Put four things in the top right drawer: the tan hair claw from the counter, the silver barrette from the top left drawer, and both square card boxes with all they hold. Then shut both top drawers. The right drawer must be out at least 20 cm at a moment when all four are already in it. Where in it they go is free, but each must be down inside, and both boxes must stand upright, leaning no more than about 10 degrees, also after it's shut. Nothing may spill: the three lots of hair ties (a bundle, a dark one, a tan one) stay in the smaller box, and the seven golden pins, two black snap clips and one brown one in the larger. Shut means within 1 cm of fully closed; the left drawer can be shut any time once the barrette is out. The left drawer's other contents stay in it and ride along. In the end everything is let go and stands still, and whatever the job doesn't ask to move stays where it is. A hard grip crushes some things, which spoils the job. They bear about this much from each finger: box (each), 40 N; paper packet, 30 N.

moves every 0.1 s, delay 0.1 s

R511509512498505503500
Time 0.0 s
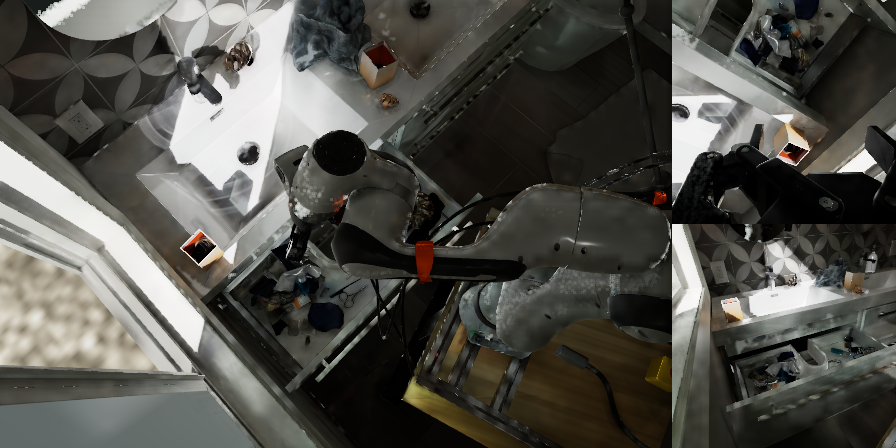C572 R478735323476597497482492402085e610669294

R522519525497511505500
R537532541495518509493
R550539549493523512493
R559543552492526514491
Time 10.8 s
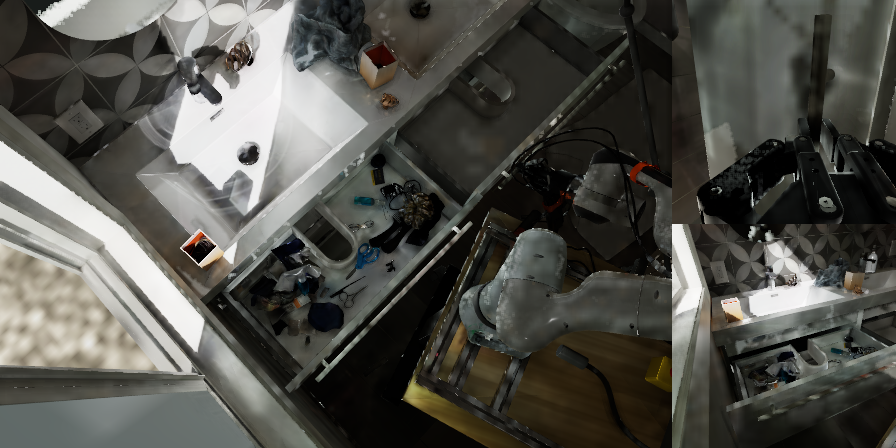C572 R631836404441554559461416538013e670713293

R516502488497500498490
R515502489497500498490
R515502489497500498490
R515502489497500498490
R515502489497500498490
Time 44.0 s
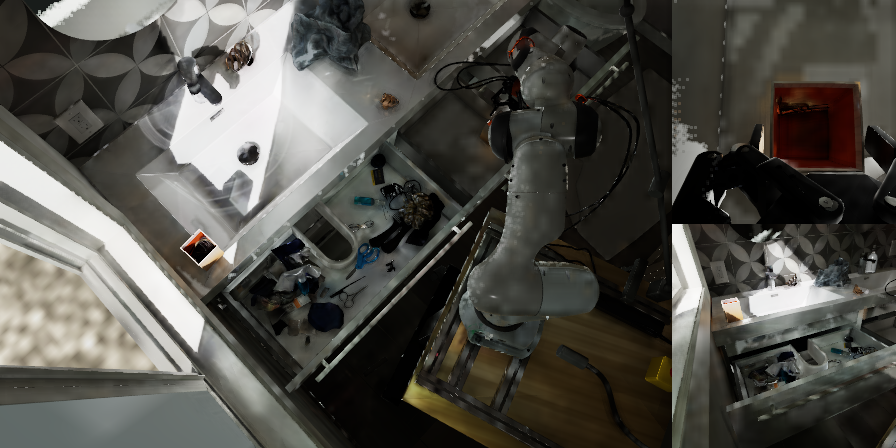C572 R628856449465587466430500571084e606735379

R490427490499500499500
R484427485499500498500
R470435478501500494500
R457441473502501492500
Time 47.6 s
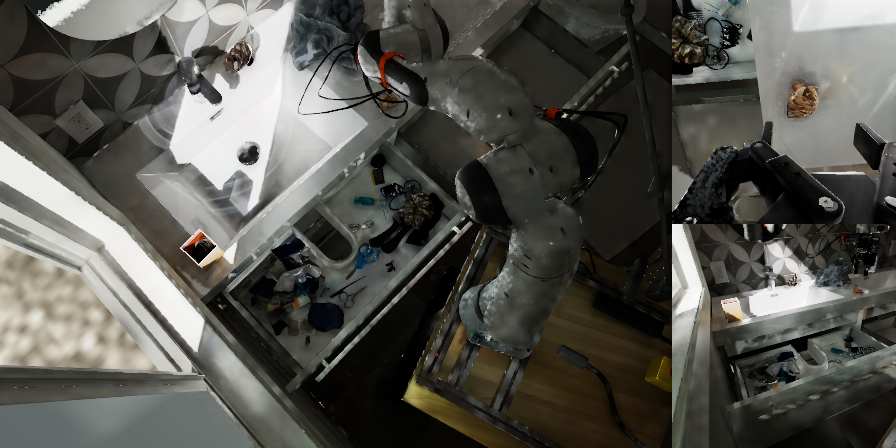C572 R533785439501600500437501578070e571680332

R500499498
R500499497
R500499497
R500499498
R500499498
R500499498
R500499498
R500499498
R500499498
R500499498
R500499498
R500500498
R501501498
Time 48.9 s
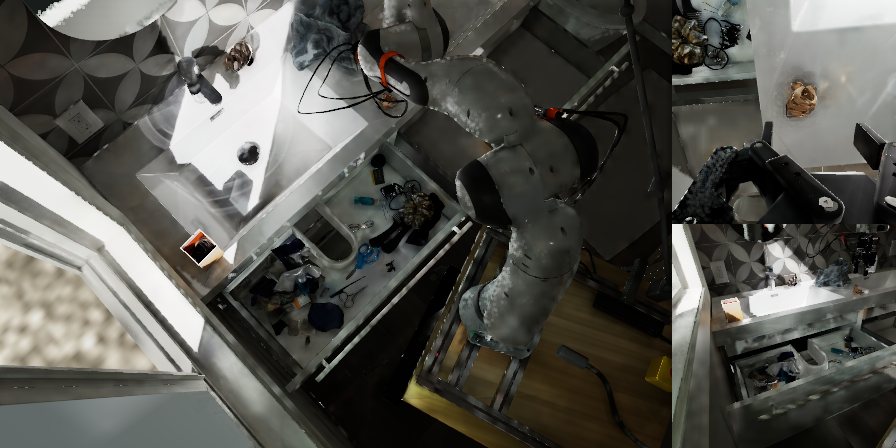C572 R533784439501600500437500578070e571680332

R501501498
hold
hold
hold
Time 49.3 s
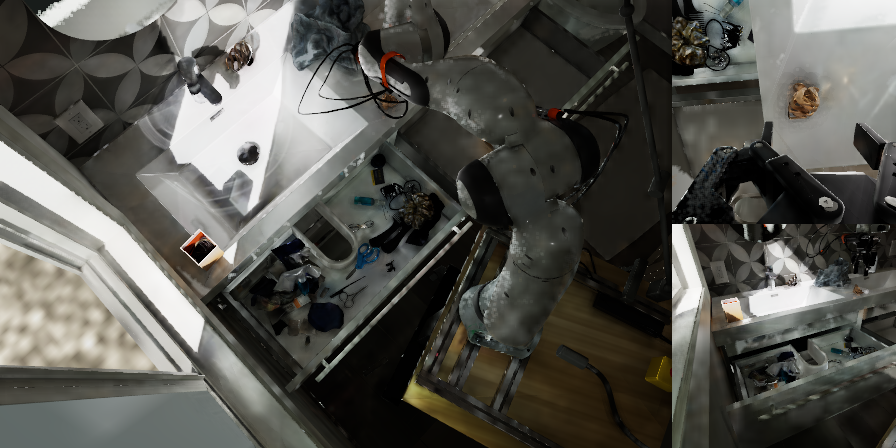C572 R533784438501600500437501578070e572679332

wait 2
R499503501501502500500
R499506501501503500500
R499509501501505500500
R498511502501506500500
R498512503501506500500
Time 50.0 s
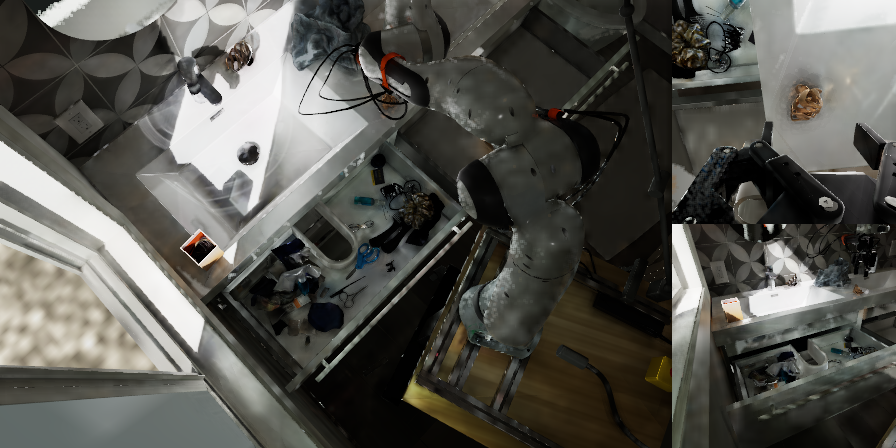C572 R534785438500600499439501579070e572679331

R497513504501506500500
R497513505501506500500
R497514507502506499500
R498515508502506499500
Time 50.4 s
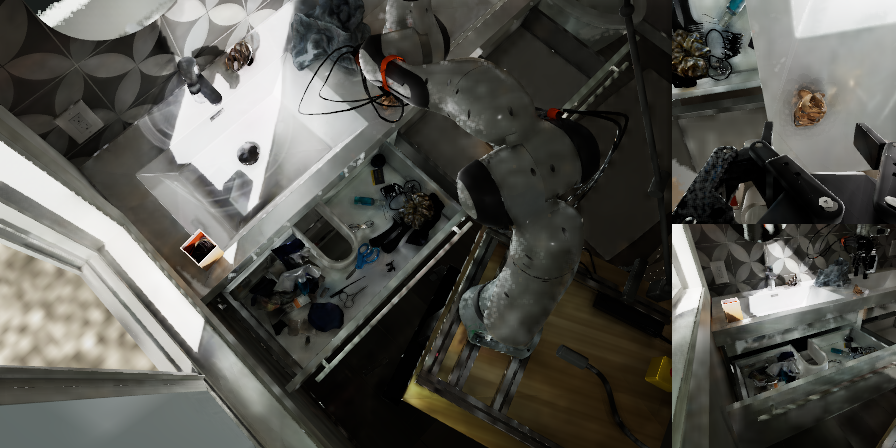C572 R534788437500600498443501582070e572679332

R498516508502506499500
R497517508502505499500
R497517508502505499500
R497516508501505499500
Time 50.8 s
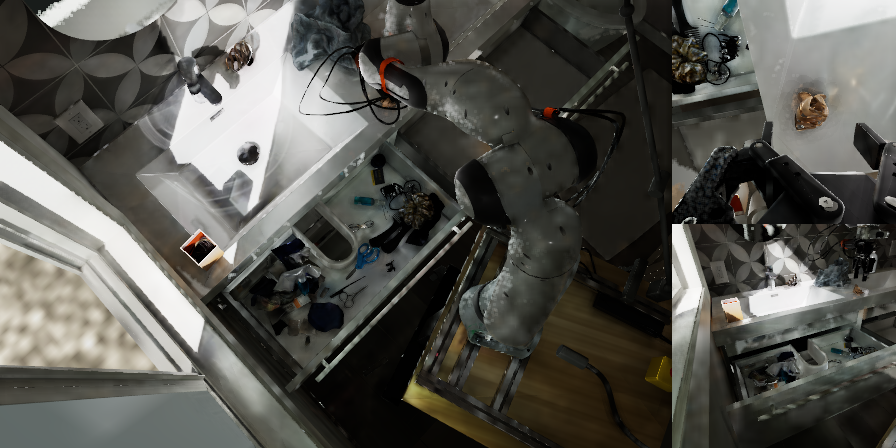C572 R533790437499600499447501585070e571680332

R497516507501505499500
R497515508502505498500
R498515508502504498500
R498515507502503499500
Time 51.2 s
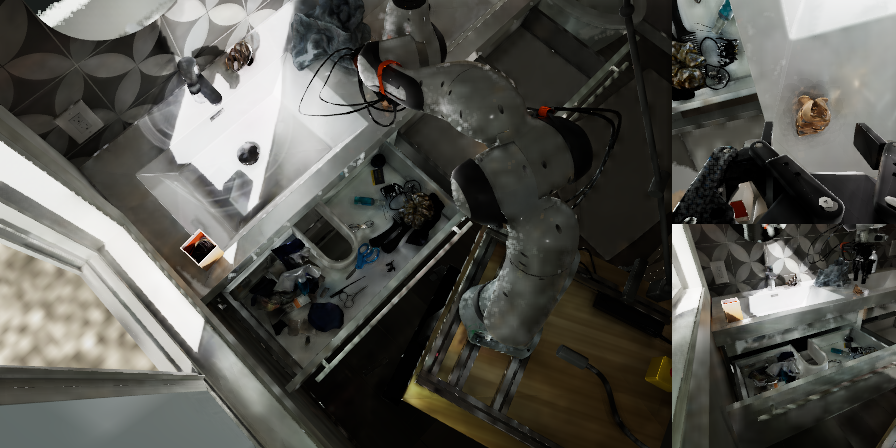C572 R533794437500600499451501587070e570681333

R499516506
R499516506
R499516506
R499516506
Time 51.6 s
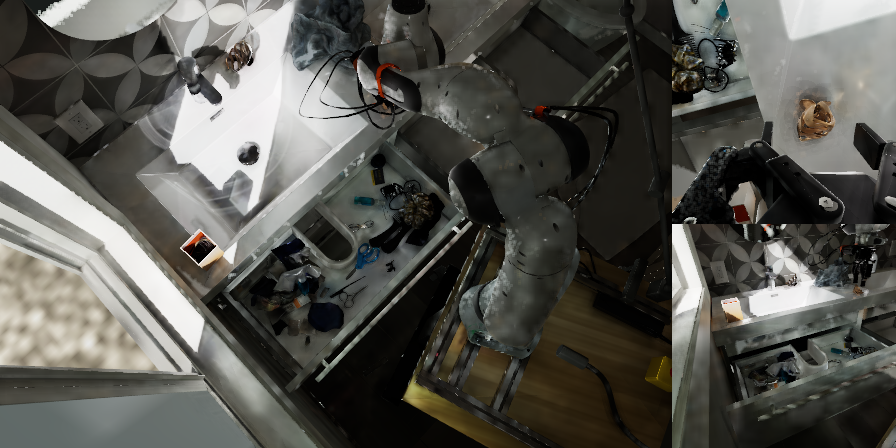C572 R533796436499600499452501588070e569681333

R499516507
R499516507
R500515507
R500512507
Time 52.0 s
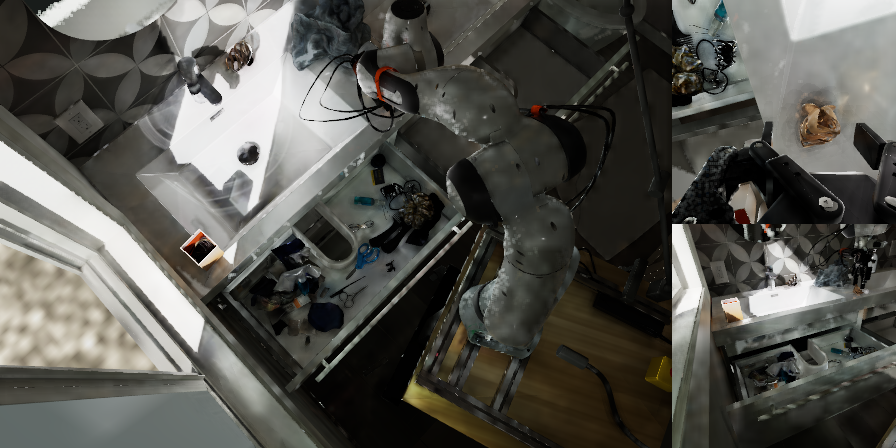C572 R533799436499600499452501588070e568682334

R500510507
R499507508
R499506508
R499506508
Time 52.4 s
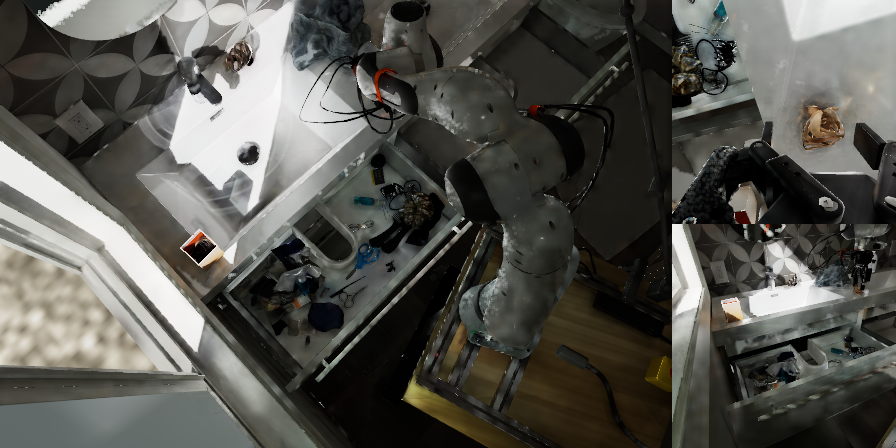C572 R533800436500600499453501588070e568682334

R499506508
R499506507
R499504506
R499502505
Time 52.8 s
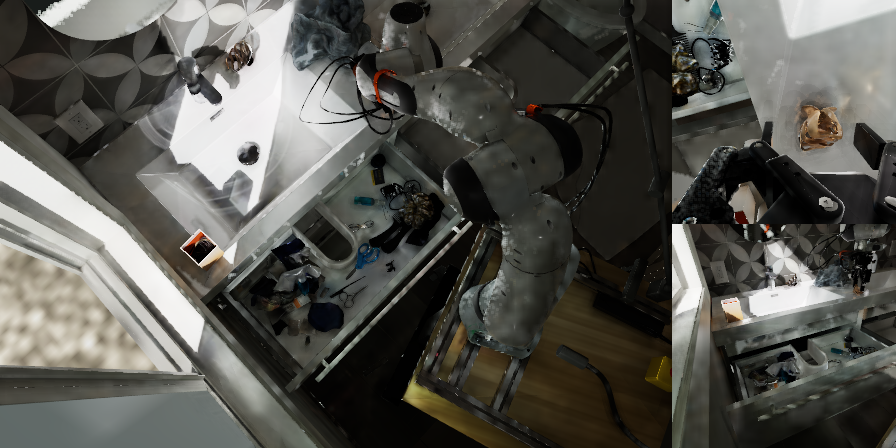C572 R533802437500600500453500588070e567683335

R499499504
R499498503
R500498501
hold
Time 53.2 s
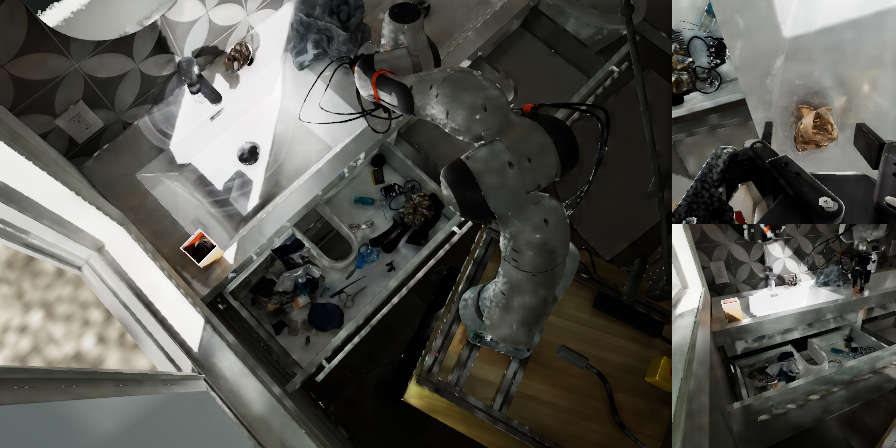C572 R533802438500600501453499588070e566683335

hold
hold
hold
hold
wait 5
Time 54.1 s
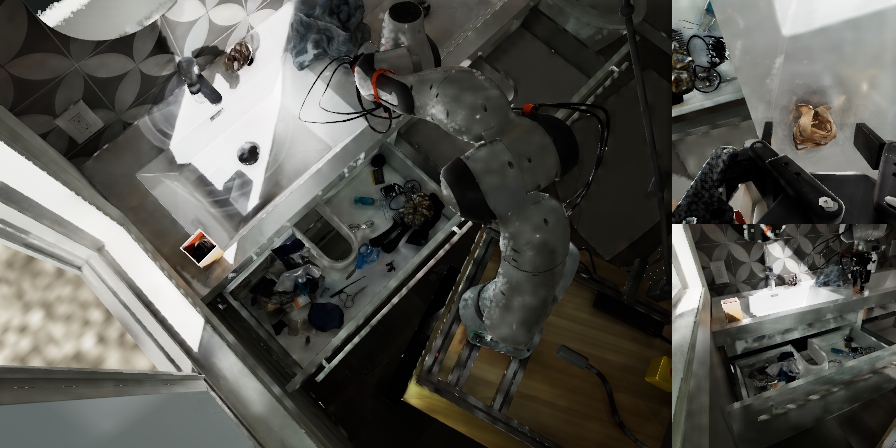C572 R533802438500600500452500588070e566683335

hold
hold
hold
R500499500500500500460
R500499500500500500460
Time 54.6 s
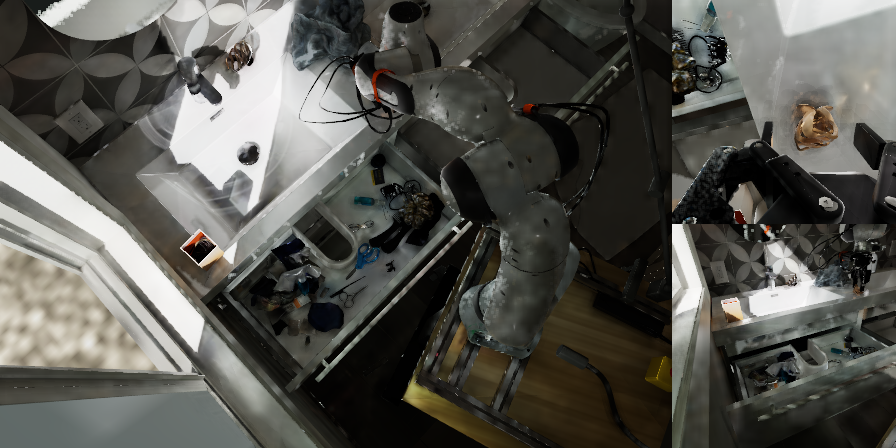C572 R533802438500600500452500588068e566683335

R500499500500500500460
R499499500500500500460
R499499500500500500460
R499499500500500500463
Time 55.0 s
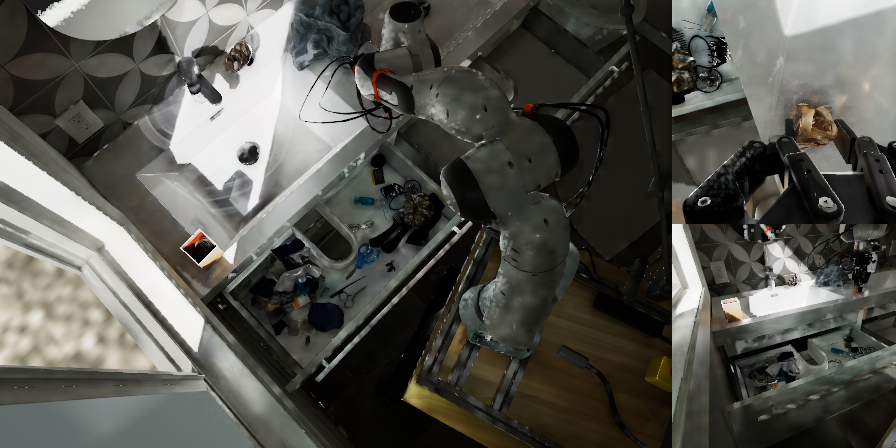C572 R533802438500600500453500588035e566683335

R499499500500500500465
R499499500500500500465
R499499500500500500465
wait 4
R505486498
R510471497500499500490
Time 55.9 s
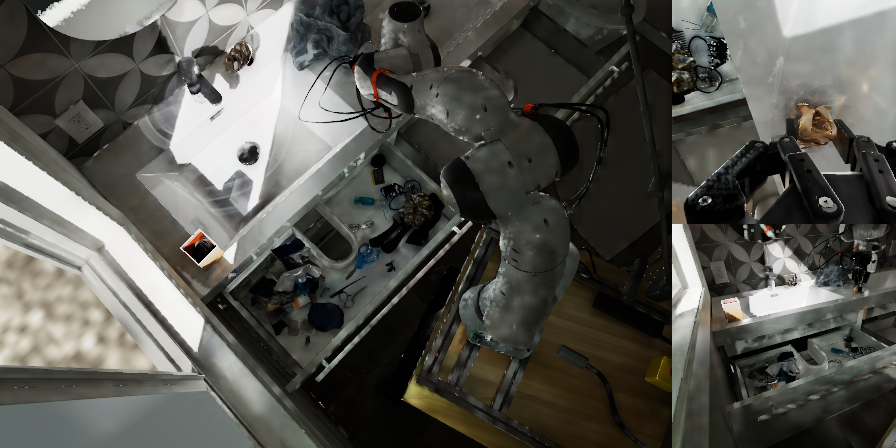C572 R533802438500600500452500588034e567683335

R523469497501497500490
R536471497502494501490
R554483497503492501490
R567495495503490501490
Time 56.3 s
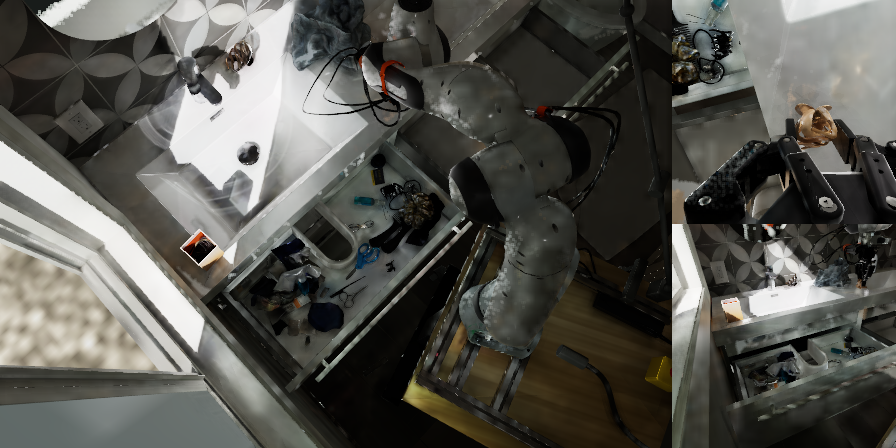C572 R538794439499600501450499587034e570681333

R573503495504489501490
R573506496505488501490
R571508496505487502490
R569508497506487502490
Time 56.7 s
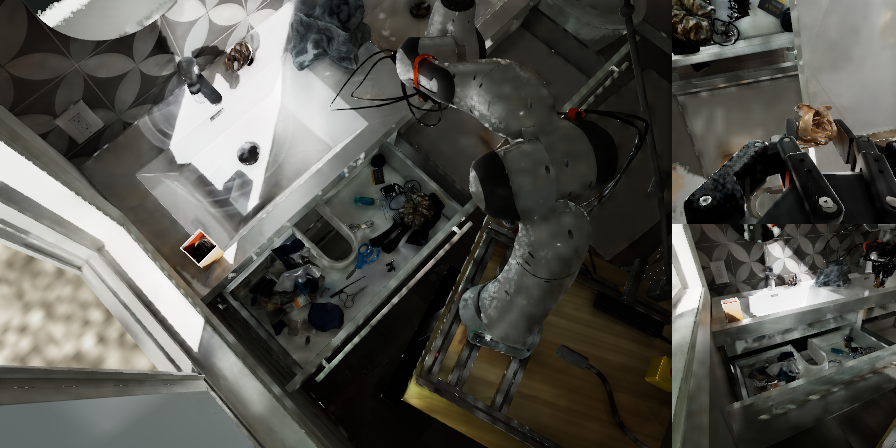C572 R559795440497600502442497582034e578678332

R569514501506488502490
R568521504506489503490
R561534510505491503490
R556546517504493502490
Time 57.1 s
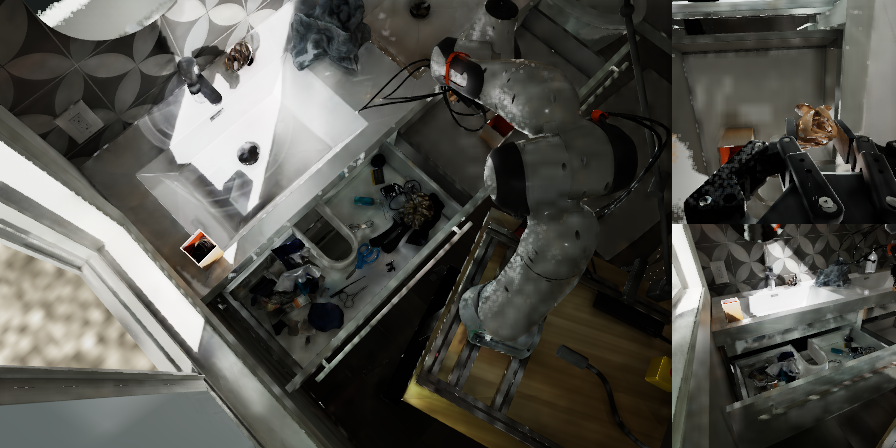C572 R580799440494600504434493574034e583677333

R547563525503495500490
R540576530503497498490
R531583532502498497490
R525586531502499496490
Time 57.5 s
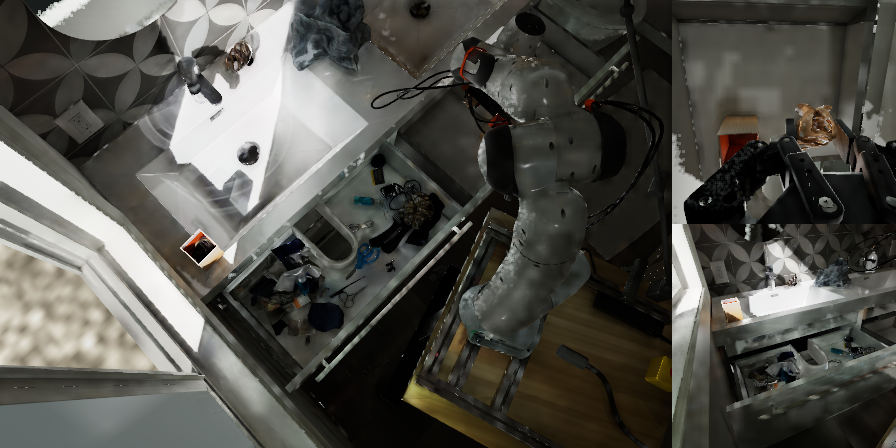C572 R594813444490599506431489571034e583683343

R518581526501499497490
R513575521
R509565517
R506558514
